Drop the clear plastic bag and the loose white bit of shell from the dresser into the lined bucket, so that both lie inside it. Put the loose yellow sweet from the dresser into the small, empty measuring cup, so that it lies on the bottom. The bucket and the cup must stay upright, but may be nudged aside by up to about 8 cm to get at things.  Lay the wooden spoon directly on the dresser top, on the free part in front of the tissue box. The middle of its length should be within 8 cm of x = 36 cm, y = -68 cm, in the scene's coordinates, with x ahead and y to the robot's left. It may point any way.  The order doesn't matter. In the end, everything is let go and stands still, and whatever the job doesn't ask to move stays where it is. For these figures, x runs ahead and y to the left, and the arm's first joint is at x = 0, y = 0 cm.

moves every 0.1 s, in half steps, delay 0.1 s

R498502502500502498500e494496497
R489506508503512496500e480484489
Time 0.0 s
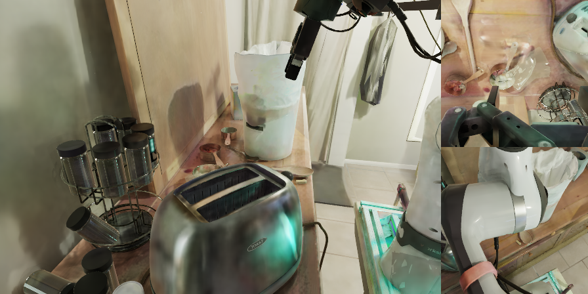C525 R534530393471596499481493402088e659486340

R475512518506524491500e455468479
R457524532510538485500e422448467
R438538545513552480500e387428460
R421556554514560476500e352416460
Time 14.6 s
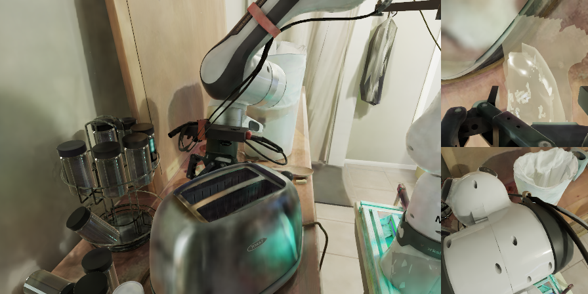C525 R494599379486590459405500532087e587465364

R485538492
R487534492
R487530494
R487530492
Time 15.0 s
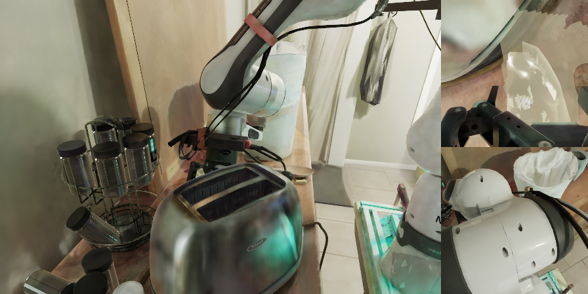C525 R494603378486590459406500533087e585466368

R487528492
R487526490
R487520492
R489516494
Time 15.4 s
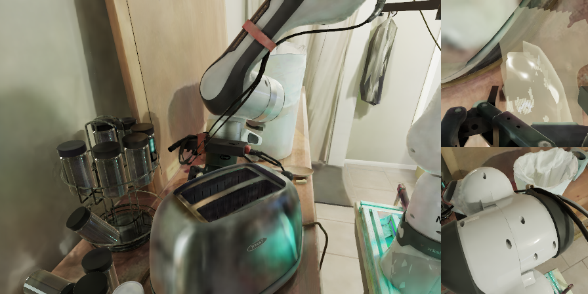C525 R493606377486590459405500532087e584467370

R488512496
R488510496
R488510496
R488510496
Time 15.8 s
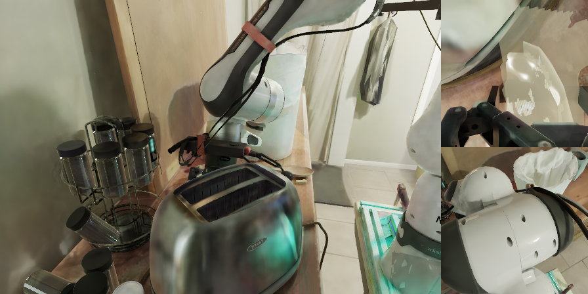C525 R493606377486590459405500532087e583467370

R490510496
R492508497
R492508499
R492508499
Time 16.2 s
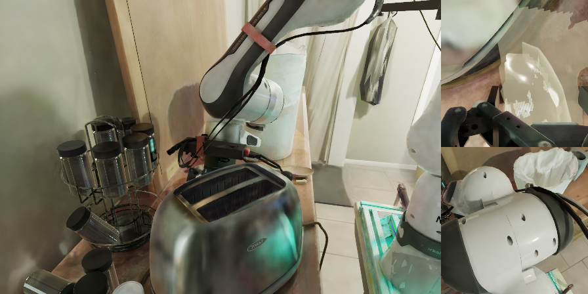C525 R493606377486590459405500532088e583467371

R494508499
R494508497
R494508497
R496508497
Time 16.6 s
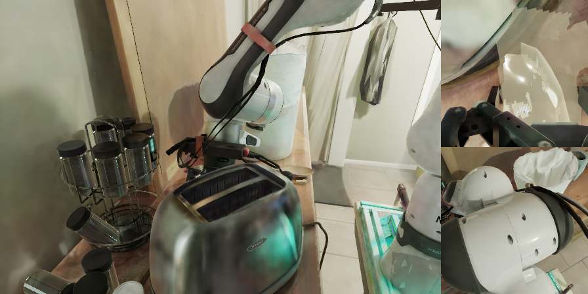C525 R492606377486590459405500532088e583467371

R498508498
R500508498
R502508498
R502508498
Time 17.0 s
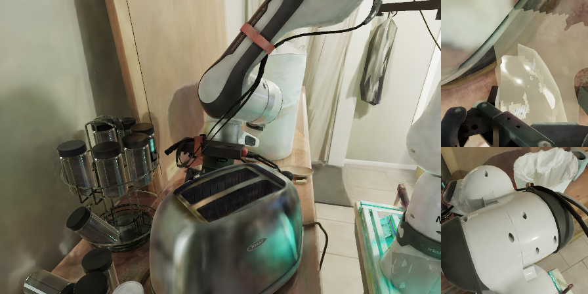C525 R492606377486590459405500532088e583468372

R502508498
R502508498
R502508498
R502506498
R502502498
R502500500498500500460
R504496501498500500460
R506496501498500500460
R512498498498498498460
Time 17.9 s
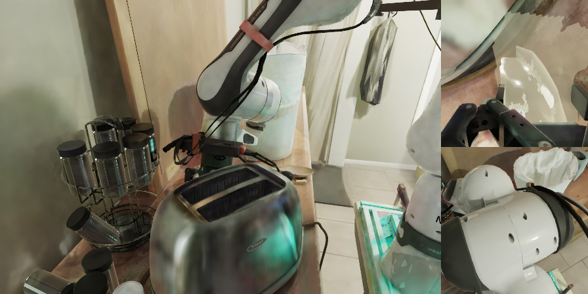C525 R490605377485590459405500533070e583467371

R518496499498498498460
R523494498498498498460
R523492498498498498460
R523492498498498498460e505498493
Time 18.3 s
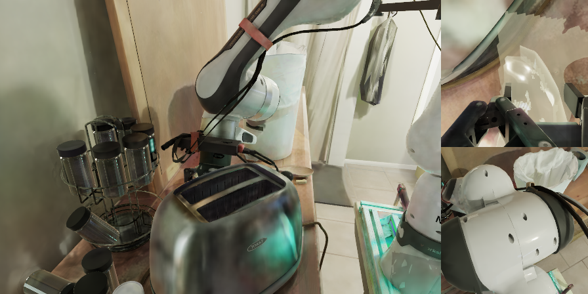C525 R490604377485590459406500533061e583467371

R523492498e505498493
R523494498e503498492
R522496499500498498460e499498492
R522498499501498496460e498498489
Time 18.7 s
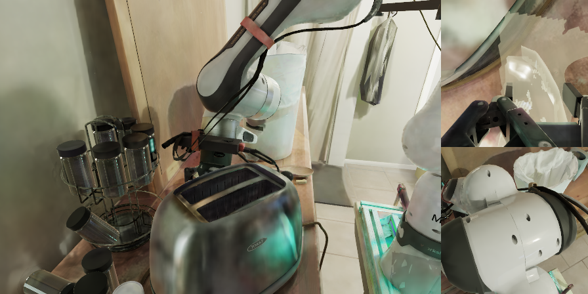C525 R490604377485590458406499533058e584467372

R522498499501498496460e496498489
R520498501e496500489
R518500501e494500489
R516500501e493500491
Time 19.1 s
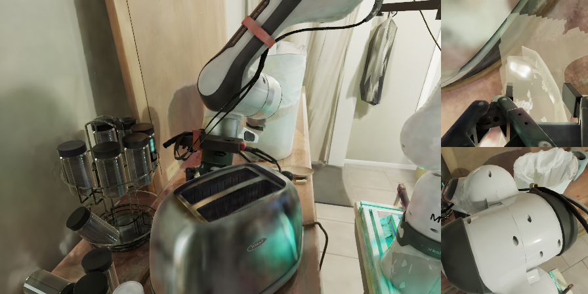C525 R491603377485589458406500533058e584467372

R512500502e493500493
R508502501e490502496
R506502501e490502500
Re489504502
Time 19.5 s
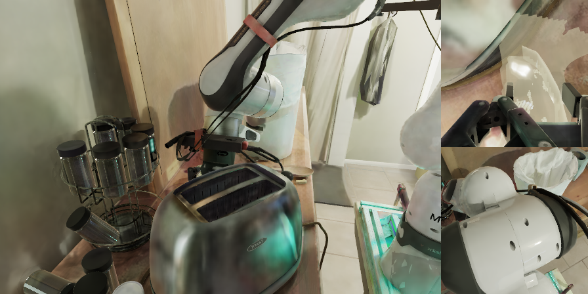C525 R492603377486590458405501532057e585467370

Re489504504
Re489504506
Re489504506
R502498500
R502494502
R504486503
R503480505
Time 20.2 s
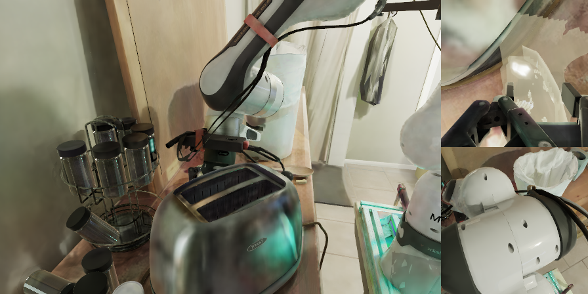C525 R493603377487590459405501532056e585466369

R501480504
R495482503
R488484502
R484486501499500506490
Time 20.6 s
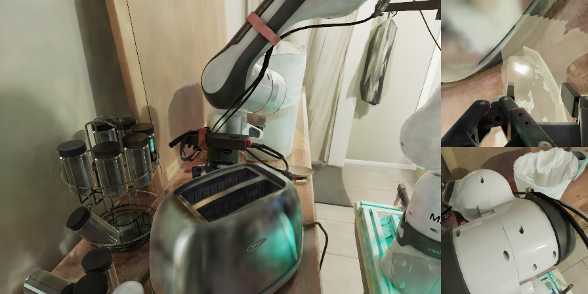C525 R496602377489590459405503532055e586466367

R482486501499500506490
R482486501497502506490
R482488501
R484488501
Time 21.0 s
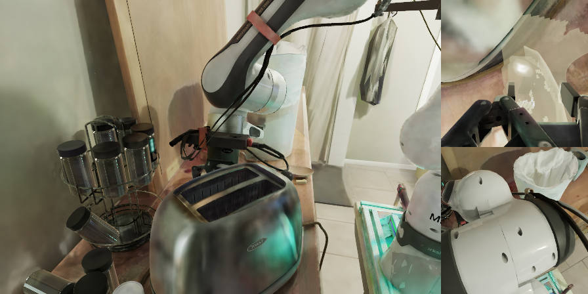C525 R495602377488590458405502532053e586466366

R488490502
R492494501
R496496499
hold
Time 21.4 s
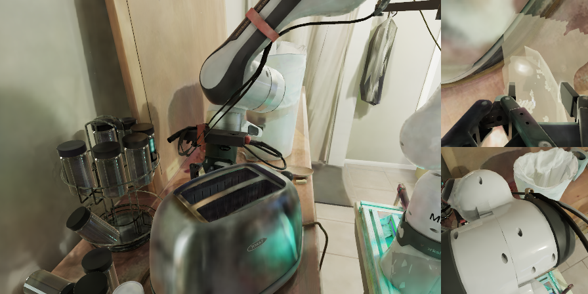C525 R494600377486590458405501532053e586466366

hold
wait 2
R501482508
R503462517
R503464517
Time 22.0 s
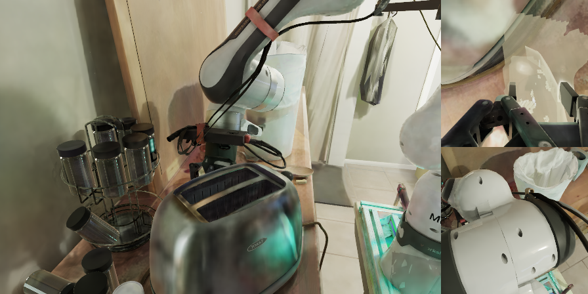C525 R494599377487589457405501532052e586466366

R504472515
R505486509
R503496505
R504500503
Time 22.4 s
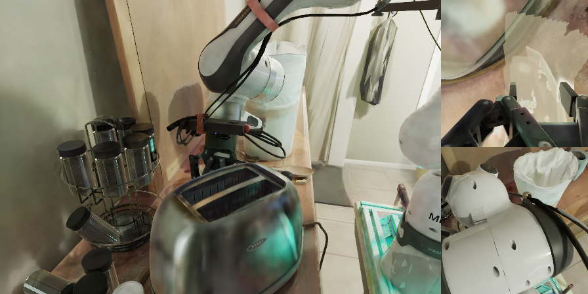C525 R493595379486589457405501532051e587465363

R504502503
R504502503
R504502503
hold
hold
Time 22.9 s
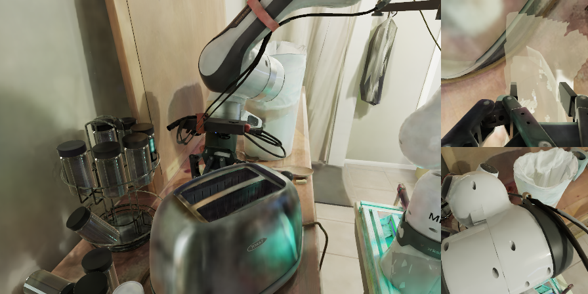C525 R494595380486590458405501532049e587465362

hold
hold
R502502498502498500460
R500500498502498500462
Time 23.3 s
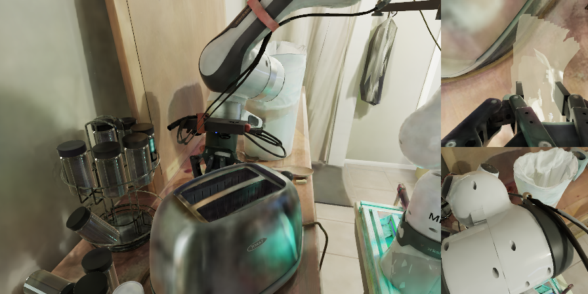C525 R494595380486590458405501532038e588465362

R500500498502500500462
R500500500502500500462
hold
hold
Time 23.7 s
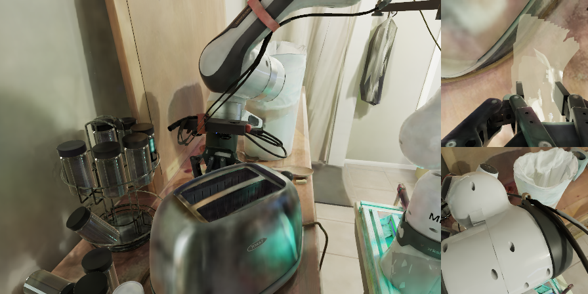C525 R494595379487590458405501532038e588465362

hold
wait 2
R495502505503488496490
R493502509506474491490
R490500515508460487490
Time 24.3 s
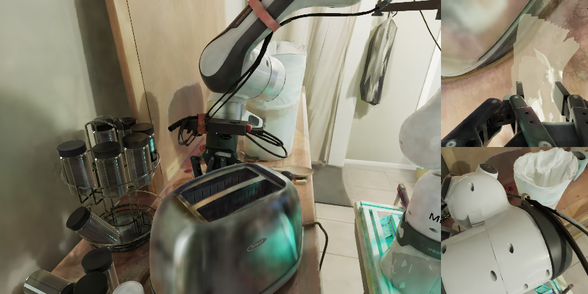C525 R495595380488591459404501529038e588465362

R482498513506456485490
R479500515504456485490
R477502517504456485490
R479504517504456485490
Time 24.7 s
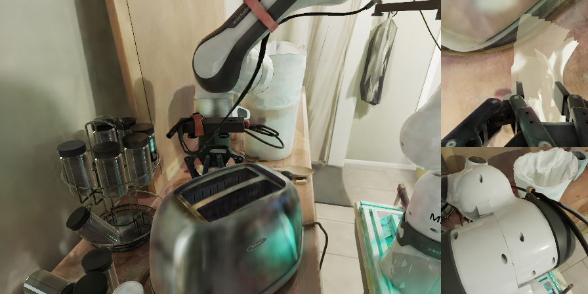C525 R494594382502594465400505507038e586466367

R481506519507456483490
R482508522509456483490
R482508522508454485490
R484510524510454485490
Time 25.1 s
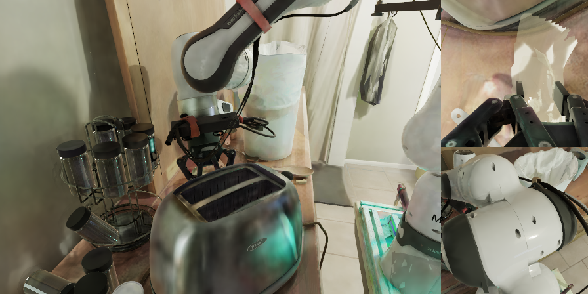C525 R493594384515595473402511484037e582468374

R486510526512454488490
R487510528512452490490
R489512531512450490490
R491512531514448490490
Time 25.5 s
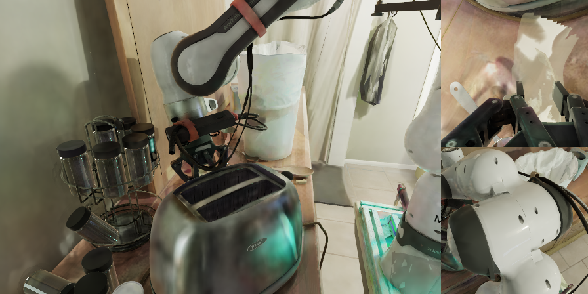C525 R492593387525596486410518461037e579470378

R491512533513448492490
R491512531515448494490
R491510533515448494490
R493510533517448495490
